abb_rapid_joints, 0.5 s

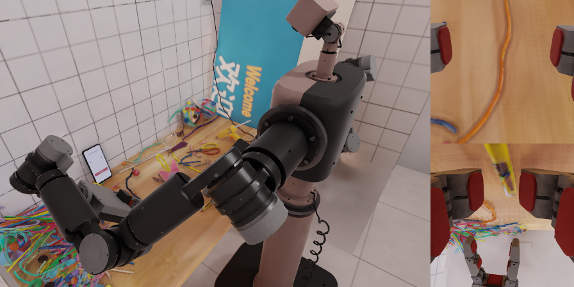R joints -115 112 -159 117 -14 -73 -27, 281 115 20, 24 77 -59, -96 29 -2, 39. L joints -129 -55 108 -80 -83 105 74, 367 332 77, -10 -63 -77, -99 15 0, 106. Camera -169 702 788, 49 -67 -56, -81 -59 0
T_ROB_R: MoveAbsJ [-114.7,111.6,-158.6,117.2,-14.2,-72.9,-27.2], vmax, fine, tool0;
T_ROB_R: g_MoveTo 38.9;
T_ROB_L: MoveAbsJ [-128.8,-54.7,107.6,-80.4,-83.1,105.5,74.2], vmax, fine, tool0;
T_ROB_L: g_MoveTo 105.9;

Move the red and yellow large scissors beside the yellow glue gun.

T_ROB_R: MoveAbsJ [-113.6,113.3,-162.0,120.7,-16.2,-79.5,-25.1], vmax, fine, tool0;
T_ROB_R: g_MoveTo 81.9;
T_ROB_L: g_MoveTo 106.0;
